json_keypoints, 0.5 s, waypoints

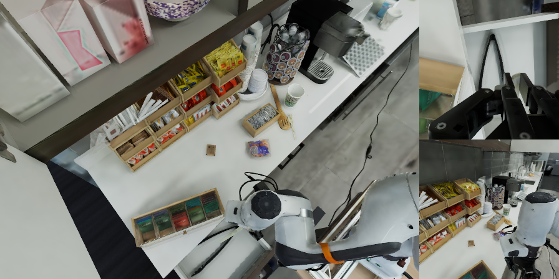R 370 358 141, -2 2 -100, -99 13 2, 14. Camera 390 517 1037, 33 -29 -90, -65 -76 0
{"arm": {"points": [372.2, 355.8, 261.2, 387.2, 356.3, 140.9, 353.0, 360.7, 141.6]}}

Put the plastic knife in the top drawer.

{"arm": {"points": [315.6, 369.9, 98.3, 324.8, 370.9, -21.7, 304.8, 370.2, -21.6]}}
